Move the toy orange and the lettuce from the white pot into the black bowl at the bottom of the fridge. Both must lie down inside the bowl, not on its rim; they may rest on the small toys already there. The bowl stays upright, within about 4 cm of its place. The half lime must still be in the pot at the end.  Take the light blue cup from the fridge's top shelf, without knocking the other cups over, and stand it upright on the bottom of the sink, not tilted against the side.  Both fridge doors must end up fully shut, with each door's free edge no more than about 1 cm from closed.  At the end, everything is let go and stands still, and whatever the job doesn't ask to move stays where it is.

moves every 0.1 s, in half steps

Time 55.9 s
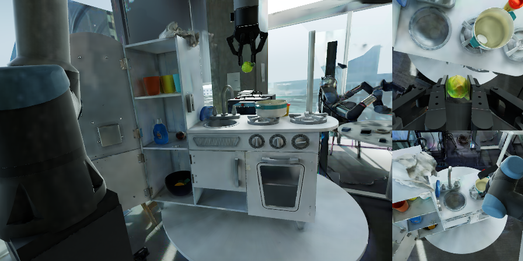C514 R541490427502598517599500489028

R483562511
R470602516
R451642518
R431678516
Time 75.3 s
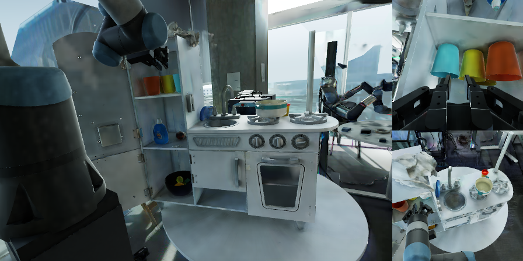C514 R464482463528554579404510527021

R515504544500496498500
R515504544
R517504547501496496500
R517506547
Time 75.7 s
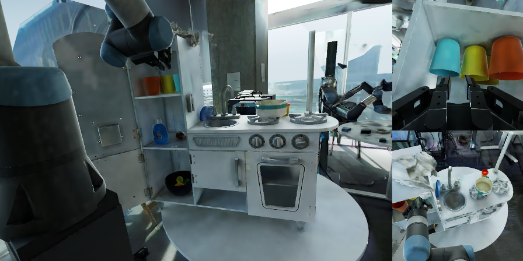C514 R466482468528554580404511526021

R516506548
R516506548
R515506546500498498500
R513512544
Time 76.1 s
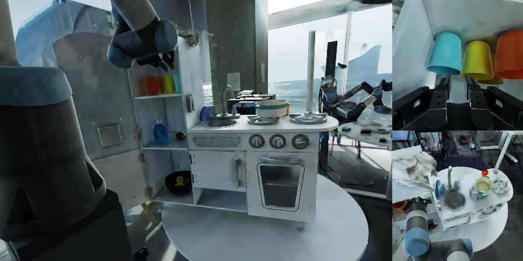C514 R468482474527553580404511525021

R514518542
R512524541
R512528539
R512532539
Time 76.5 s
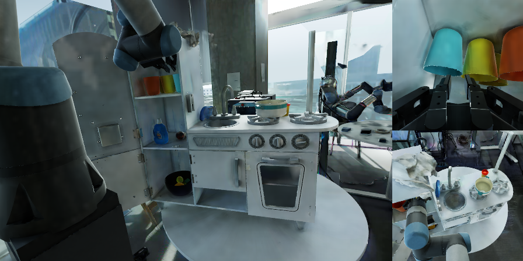C514 R470484478527553580404512525021

R511530535
R509528533
R508528530
R505522524
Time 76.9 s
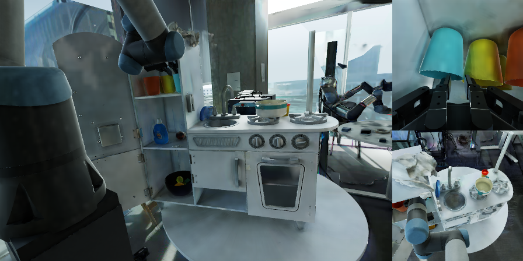C514 R472487483527553580404512525021

R503516515
R491510512500500500478
R481506510500500500478
R482506508500500500478
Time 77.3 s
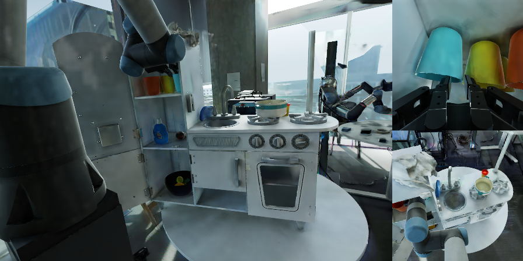C514 R472488484527553580404512525021

R484504507
R489504504500500500491
R495504503
R495500497
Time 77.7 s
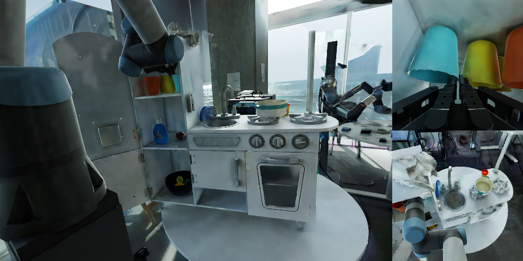C514 R470488485527553580404512525003

R495496493
R487480473
R481468455
R471450426
R462438402
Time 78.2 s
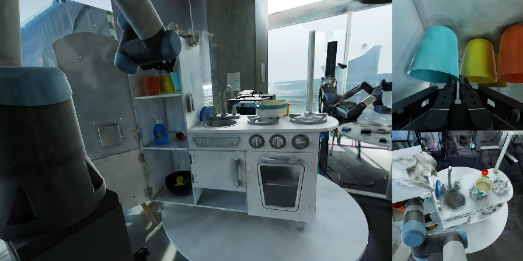C514 R468484481527553580404512525003

R455430384
R452426373
R448424368
R449422366
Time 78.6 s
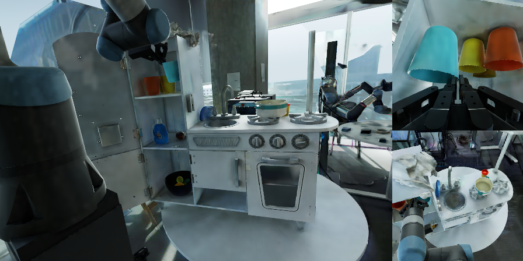C514 R463475467527553581404512525003

R450426371
R453430377
R459442395
R464454410
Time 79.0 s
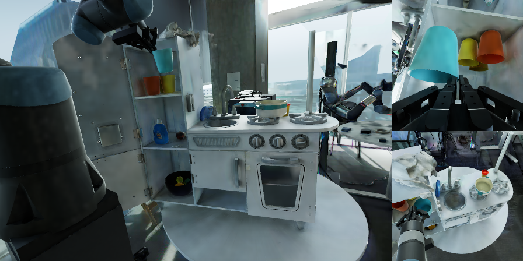C514 R457466452527553581404512525003

R475470437
R484484460
R491494478
R495500487
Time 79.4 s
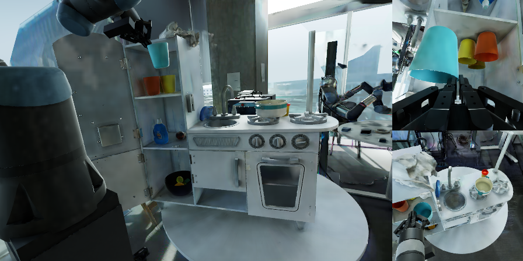C514 R455462447527552581404512525003

R497504493
R499506496
R499506496
R498506498
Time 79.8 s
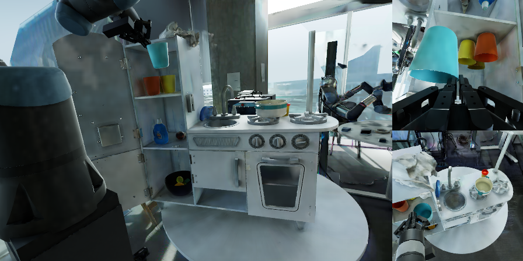C514 R455462446527553580404512525003

hold
hold
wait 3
R513512499498498500497
R544546487492494500497
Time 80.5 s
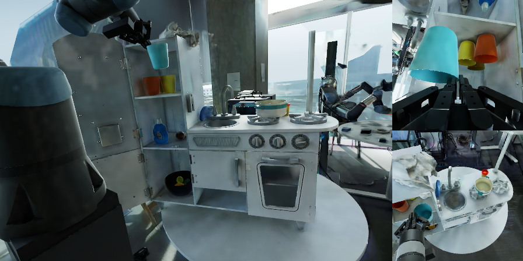C514 R455463446527553580404512524003

R580588470485490503497
R613624451482484506497
R631640434484482509497
R627632425490482510497
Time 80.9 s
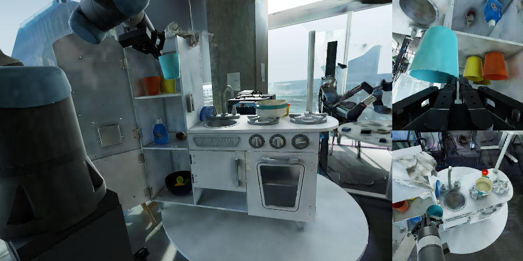C514 R467476441522559578402512518003

R602604434496486509497
R570568452501490506497
R541540470501494504497
R522520484
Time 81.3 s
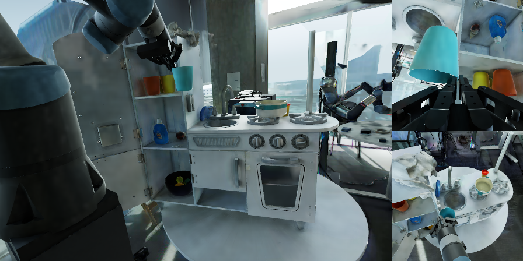C514 R476486435516560578401510513003

R510510492
R505506495
R500504498
R500502498
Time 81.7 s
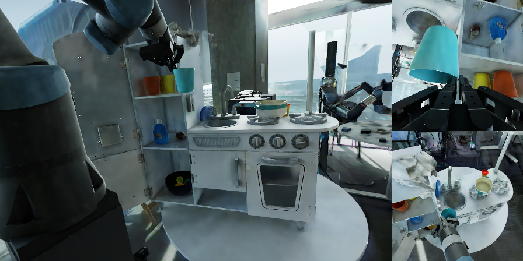C514 R477487434516560578401509513003

hold
hold
hold
R505500505
R519504518500498500497
